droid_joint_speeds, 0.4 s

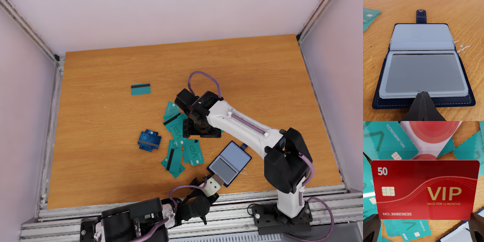R joints 40 119 97 -69 1 47, 302 -50 70, -1 -3 -100, -11 -99 3, 84. L joints -80 115 30 58 -27 -14, 142 -88 16, 57 -70 -42, -77 -63 1, 0. Camera 68 32 864, 34 -1 -94, -9 -100 -2

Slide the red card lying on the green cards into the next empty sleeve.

[0.01, -0.37, -0.52, 0.10, -0.09, 0.51, 0.13, 0.00, 0.00, 0.00, 0.00, 0.00, 0.00, 1.00]
